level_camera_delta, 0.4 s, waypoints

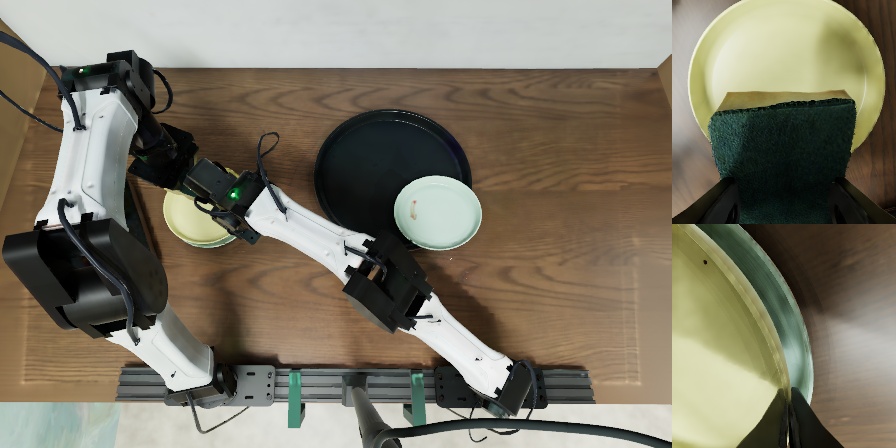R -204 741 254, -29 95 14, 80 32 -51, 3. L -285 620 304, 1 100 -1, 39 0 92, 41. Camera 787, 0 95 32, 100 0 0

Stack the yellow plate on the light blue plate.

R507528496497500493497 L500500500500500500490
